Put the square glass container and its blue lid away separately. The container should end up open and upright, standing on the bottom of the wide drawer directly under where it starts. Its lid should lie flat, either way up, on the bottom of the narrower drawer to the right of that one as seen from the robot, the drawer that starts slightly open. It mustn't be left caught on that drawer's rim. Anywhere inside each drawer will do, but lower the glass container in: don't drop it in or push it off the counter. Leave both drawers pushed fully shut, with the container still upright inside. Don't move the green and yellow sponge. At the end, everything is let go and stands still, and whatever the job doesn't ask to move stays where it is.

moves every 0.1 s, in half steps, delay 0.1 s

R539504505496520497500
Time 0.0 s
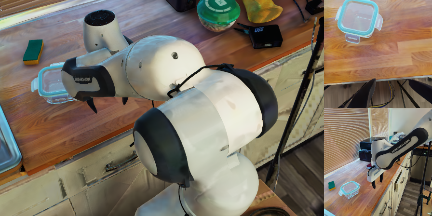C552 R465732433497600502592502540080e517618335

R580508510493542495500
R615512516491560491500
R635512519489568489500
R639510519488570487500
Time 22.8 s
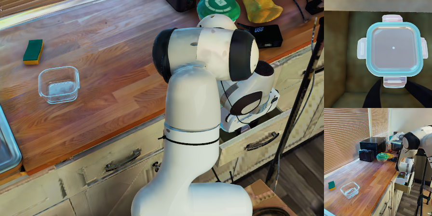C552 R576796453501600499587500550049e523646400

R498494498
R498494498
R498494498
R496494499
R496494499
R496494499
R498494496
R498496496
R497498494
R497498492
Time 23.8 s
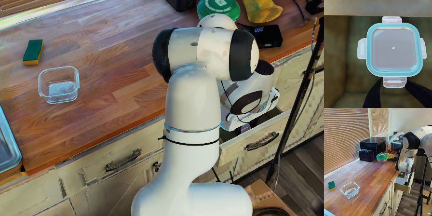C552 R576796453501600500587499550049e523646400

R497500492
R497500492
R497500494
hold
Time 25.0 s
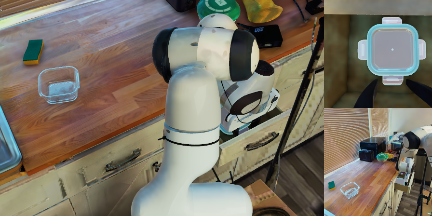C552 R576795453500600500587500550067e523645399

hold
hold
R497466508
R494430515
R485390512496498501500
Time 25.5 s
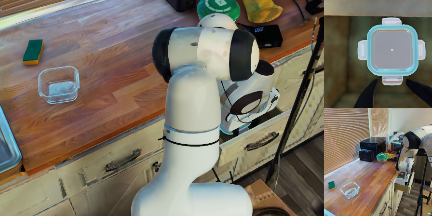C552 R576794453500600500587500550067e523644398

R476364503492500503500
R461350477487498506494
R452346452481498506494
R464382404477496509488
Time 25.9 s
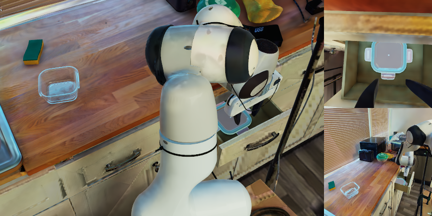C552 R574776455499600496585503553063e520635388

R477418368475496509488
R496462341475496507488
R507488328474496505488
R505530366480498503488
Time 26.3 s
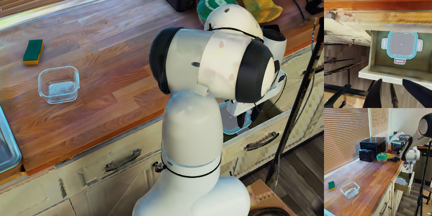C552 R571764437493598484581515556046e522625372

R500562407486498502492
R499592458492498497500
R505614493495498495500
R513596508495498493500
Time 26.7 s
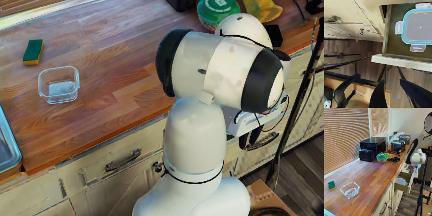C552 R569770422489597479580522556036e524624369

R521572509493498491500
R521542522495500493500
R515518538503502494500
R508506551508504497500
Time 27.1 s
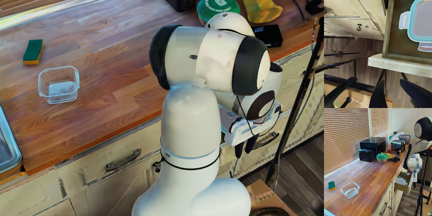C552 R568780421490597476580522556036e522629379

R503504552510504499500
R496506561512506498500
R491508572514506500500
R480510595518508502500
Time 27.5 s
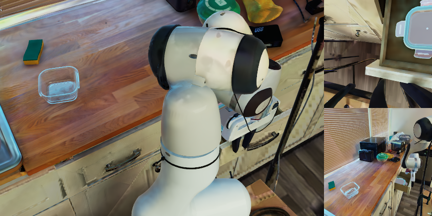C552 R566780426488597480581521555036e521629380

R464512630525508503500
R452512661529506502500
R444512680532506502500
R443512691532506502500
